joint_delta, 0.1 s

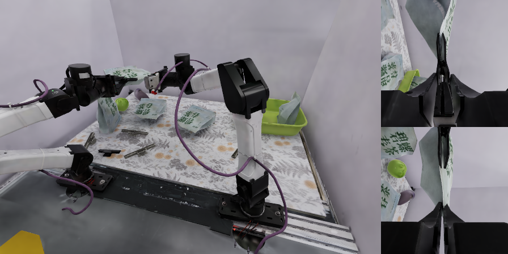R joints 43 107 81 22 -42 -87, 353 148 302, 8 99 -7, 10 6 99, 0. L joints -31 31 35 -11 -35 -97, 263 229 310, 99 9 -10, 10 5 99, 22. Camera -365 -186 576, 80 17 -57, 20 -98 -1

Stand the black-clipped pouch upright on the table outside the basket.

R500500500500500500499 L496500501492492497527
